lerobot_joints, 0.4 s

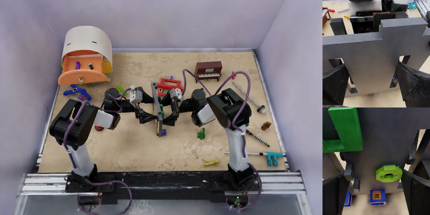R joints 26 125 48 80 -73 4, 296 19 86, -15 99 1, 99 15 -3, 84. L joints -20 105 36 66 66 2, 298 31 129, 7 -100 -3, -100 -7 3, 77. Camera -162 13 966, 49 -1 -87, -1 -100 0
{"right_j1.pos": 26.0, "right_j2.pos": 125.2, "right_j3.pos": 47.6, "right_j4.pos": 80.3, "right_j5.pos": -72.9, "right_j6.pos": 3.6, "right_grip.pos": 93, "left_j1.pos": -20.0, "left_j2.pos": 105.0, "left_j3.pos": 35.5, "left_j4.pos": 65.7, "left_j5.pos": 65.8, "left_j6.pos": 2.3, "left_grip.pos": 86}

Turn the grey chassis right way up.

{"right_j1.pos": 26.2, "right_j2.pos": 126.0, "right_j3.pos": 49.0, "right_j4.pos": 80.6, "right_j5.pos": -73.5, "right_j6.pos": 3.3, "right_grip.pos": 93, "left_j1.pos": -20.0, "left_j2.pos": 105.0, "left_j3.pos": 35.5, "left_j4.pos": 65.7, "left_j5.pos": 65.8, "left_j6.pos": 2.3, "left_grip.pos": 74}
